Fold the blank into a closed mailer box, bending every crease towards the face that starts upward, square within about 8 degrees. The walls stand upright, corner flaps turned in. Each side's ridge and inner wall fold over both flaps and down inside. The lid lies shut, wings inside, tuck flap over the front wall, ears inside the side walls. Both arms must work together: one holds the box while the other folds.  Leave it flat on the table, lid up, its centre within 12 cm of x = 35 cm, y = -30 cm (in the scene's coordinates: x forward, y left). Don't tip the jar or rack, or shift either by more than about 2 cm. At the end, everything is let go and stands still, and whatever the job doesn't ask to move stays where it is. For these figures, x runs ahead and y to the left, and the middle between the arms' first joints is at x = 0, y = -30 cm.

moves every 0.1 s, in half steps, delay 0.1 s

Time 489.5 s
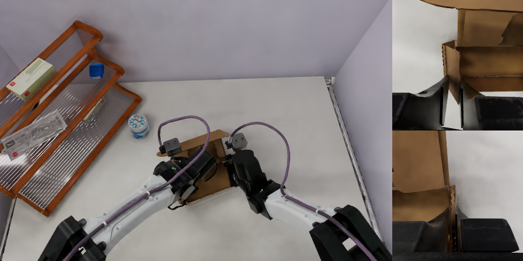C562 R530724335474567570593498536008 L491713313486590542593497537018

L488496497497498514500
L488490501499498514500
L484486501499498516500
L486486501501498516500
L488484503501498514500
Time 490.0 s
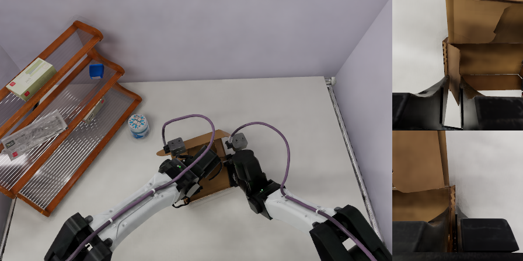C562 R529724335474567570593499536008 L494714313487591540593497537018

L486486503503498514500
L486484503505498512500
L486484503506498510500
L486484503506498510500
L486484503506498510500
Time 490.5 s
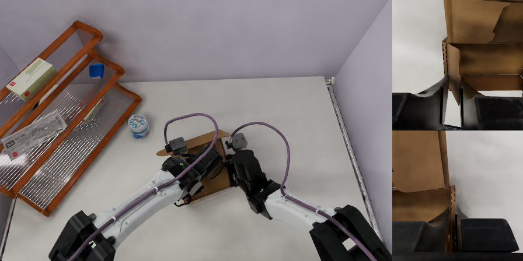C562 R529724335474567570593499536008 L494714313486591538593499537018

L486484503506498510500
L484488503506498510500
L482492505506498510500
L480494505506498508500
L482496505504498508500
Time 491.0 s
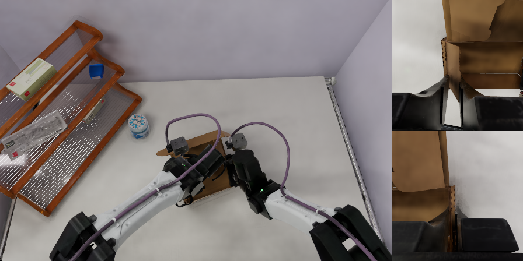C562 R529724335474567570593499536008 L495712313485591539593500536018

L484498501502498506500
L488498499
L492498500
L496498498
hold
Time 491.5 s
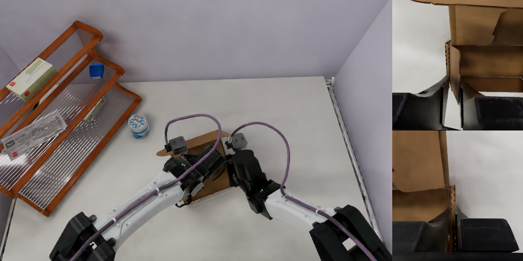C562 R529724335474567570593499536008 L493712313481589541593503537018

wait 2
L504498500
L508496502
L508496502500500498510
L508498504500500498510
L506500504500500498508
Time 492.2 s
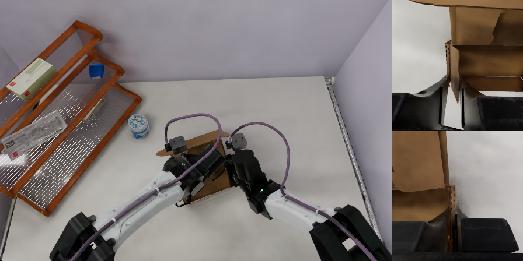C562 R529724335474567570593499537008 L493712313481589541593503537024

L504502502
L506502502
L506502502
L511502484502500500500
L516502467506498502500
L518502449508498502500
L517502437510498504500
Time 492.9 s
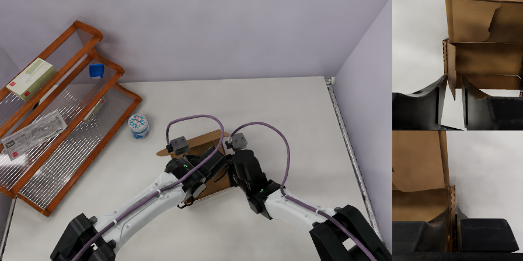C562 R529724335474567570593499537008 L495711312481589542593502537027

L507496434512496505500
L504486446514494503500
L498484462512494501500
L493498474512494503500
L487514481512494505500
